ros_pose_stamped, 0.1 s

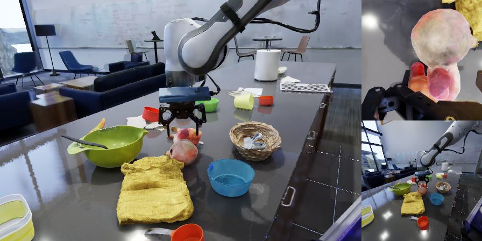R 520 276 74, -1 -1 -100, 61 79 -1, 84. Camera -28 686 399, 75 -55 -37, -60 -80 -4
pose: {position: {x: 0.5196, y: 0.2765, z: 0.0735}, orientation: {x: -0.321, y: -0.947, z: 0.004, w: 0.004}}
gripper: {position: 0.0840}

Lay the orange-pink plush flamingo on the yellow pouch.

pose: {position: {x: 0.5207, y: 0.2767, z: 0.0569}, orientation: {x: -0.321, y: -0.947, z: 0.002, w: 0.002}}
